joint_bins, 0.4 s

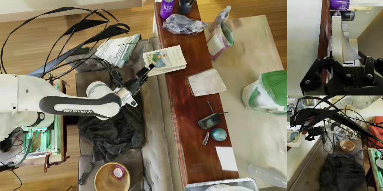R joints -1 17 3 -114 133 130 -57, 759 132 691, 81 58 -1, 0 1 100, 72. Camera 681 -138 1354, 3 21 -98, 99 -13 0

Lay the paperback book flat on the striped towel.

122 82 120 65 105 98 130 93
